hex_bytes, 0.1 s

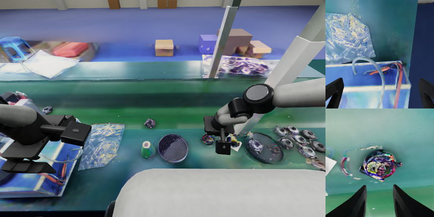R 205 462 294, 2 99 17, -99 0 10, 30. L -266 312 144, 1 100 -1, -2 -1 -100, 89. Base. Camera 528, -1 72 69, 100 1 0

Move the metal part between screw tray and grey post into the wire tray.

8008008007FE7FF80BA81800800800800800800029800800800
